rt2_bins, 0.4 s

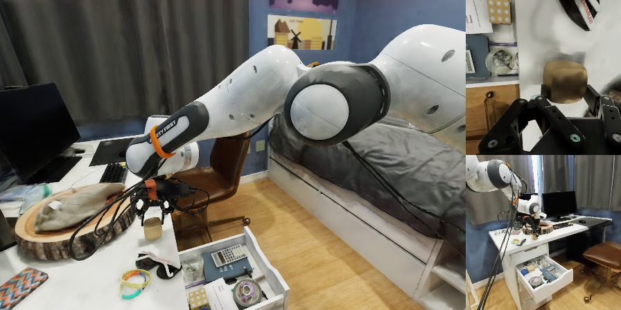R 655 455 46, 1 23 -97, 7 97 23, 57. Camera 11 466 524, 83 -39 -39, -43 -90 -2

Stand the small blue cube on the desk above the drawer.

0 128 128 128 128 128 128 207
